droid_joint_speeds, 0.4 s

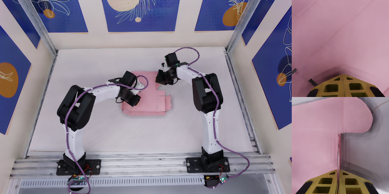R joints 17 129 94 -30 -21 29, 481 -92 19, 27 47 -84, -3 -87 -50, 1. L joints -33 114 73 -28 13 8, 348 39 15, 18 -36 -92, -68 -72 15, 0. Camera -179 -11 955, 51 -1 -86, -2 -100 0

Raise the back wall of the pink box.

[0.03, 0.02, 0.11, -0.14, 0.09, -0.01, 1.00, 0.00, 0.01, 0.02, -0.02, 0.01, 0.00, 1.00]
